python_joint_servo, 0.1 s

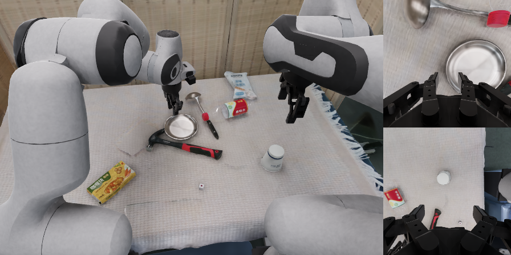R joints -1 -40 0 -153 0 112 45, 333 -256 311, 0 1 -100, -100 2 0, 85. L joints -9 32 -9 -111 7 141 -4, 595 67 61, -1 0 -100, -89 -46 1, 36. Camera -184 25 835, 66 -3 -75, -3 -100 1
right.servo_j([-0.017, -0.701, 0.004, -2.663, 0.005, 1.962, 0.784])
right.gripper.move(0.085)
left.servo_j([-0.153, 0.553, -0.149, -1.929, 0.119, 2.467, -0.066])
left.gripper.move(0.036)

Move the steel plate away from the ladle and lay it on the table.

left.servo_j([-0.155, 0.579, -0.144, -1.930, 0.124, 2.496, -0.068])
